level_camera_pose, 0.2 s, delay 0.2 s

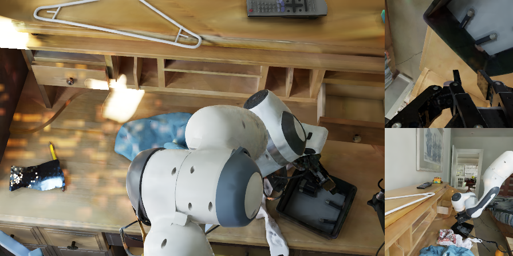R 353 1227 642, 62 74 -26, -18 45 88, 25. Camera 1352, 0 83 56, 100 0 0
R588807411562574474482545588025

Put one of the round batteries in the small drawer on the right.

R587811406540590481503520598024
